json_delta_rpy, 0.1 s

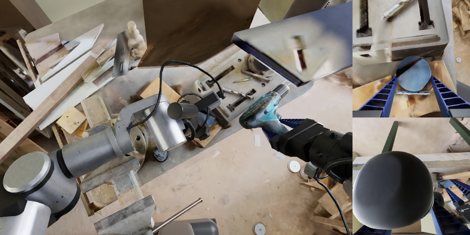R 366 -333 114, 49 22 -84, -40 92 0, 57. L 430 -143 16, 25 -48 -84, -89 -46 0, 69. Camera 237 -43 729, 28 -2 -96, -8 -100 0

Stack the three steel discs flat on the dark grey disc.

{"right": {"grip": 0.16}, "left": {"position": {"x": 0.1, "y": -0.4, "z": 1.2}, "rotation": {"roll": 0.2, "pitch": -0.1, "yaw": 0.0}, "grip": 0.27}}
